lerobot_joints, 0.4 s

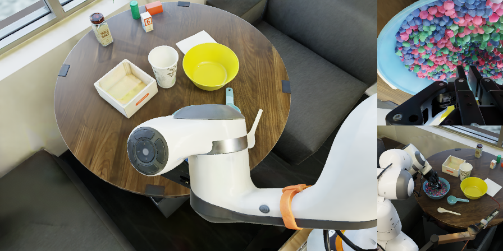R joints 0 -5 28 -134 -40 121 116, 481 118 62, 24 -51 -82, 91 42 0, 11. Camera 264 332 666, 35 -30 -89, -64 -77 0
{"j1.pos": -0.1, "j2.pos": -4.7, "j3.pos": 28.0, "j4.pos": -134.1, "j5.pos": -40.1, "j6.pos": 121.2, "j7.pos": 116.5, "grip.pos": 13}

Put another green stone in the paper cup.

{"j1.pos": -0.2, "j2.pos": -3.0, "j3.pos": 28.5, "j4.pos": -132.2, "j5.pos": -40.6, "j6.pos": 120.9, "j7.pos": 116.4, "grip.pos": 14}
